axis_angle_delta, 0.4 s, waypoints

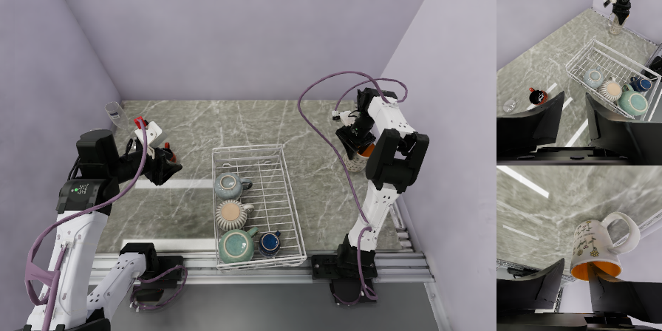R 385 -402 100, 1 2 -100, 51 -86 -1, 46. L 233 201 294, 62 -68 -38, -74 -68 0, 45. Camera -119 10 854, 51 -2 -86, -1 -100 1

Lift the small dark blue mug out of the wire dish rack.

right position: 0.3 2.4 8.1; rotation: 0.48 0.87 0.12 1.0
left position: 0.0 0.0 0.0; rotation: -0.82 0.24 -0.52 0.7; gripper: 4.5
